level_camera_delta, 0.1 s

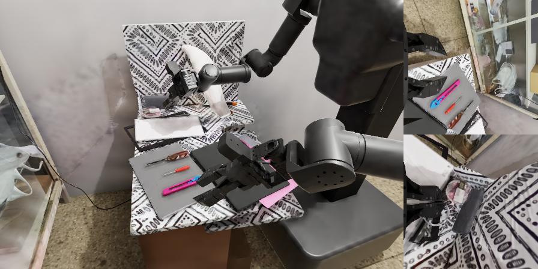R -171 580 1055, -47 76 45, 78 12 61, 4. L -4 506 446, -70 70 15, 13 -9 99, 50. Camera 708, 0 58 82, 100 0 0

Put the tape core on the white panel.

R501501472502487497496 L500500500500500500501
